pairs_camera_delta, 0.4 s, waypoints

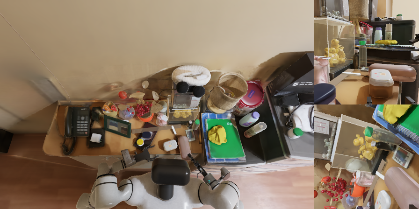R 205 322 1048, -51 -56 65, 36 55 75, 64. L -19 307 1131, 91 -27 32, 39 84 -39, 64. Camera 1190, 0 -42 -91

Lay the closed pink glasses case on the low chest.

R: position x=+4 y=+43 z=+0 rotation rx=+4.3 ry=-3.3 rz=+17.9 grip=+1 | L: position x=+0 y=+1 z=+0 rotation rx=-0.6 ry=-0.7 rz=+0.3 grip=-1
